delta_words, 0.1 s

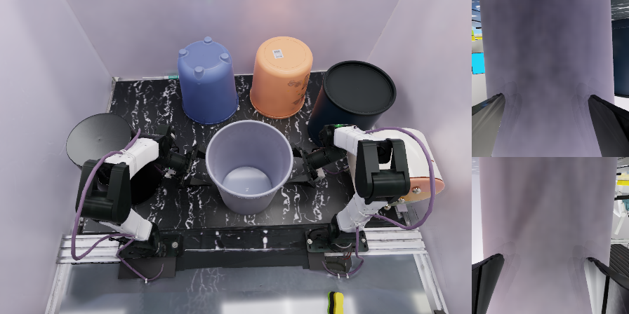R 152 814 380, -84 51 -20, 23 0 -97, 86. L -97 814 375, 80 59 -12, 18 -5 98, 87. Camera 937, -1 88 47, 100 1 0

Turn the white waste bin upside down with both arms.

R close 1 L right 2 up 1 near 11 tipnear 4 ccw 2 tipright 5 open 1
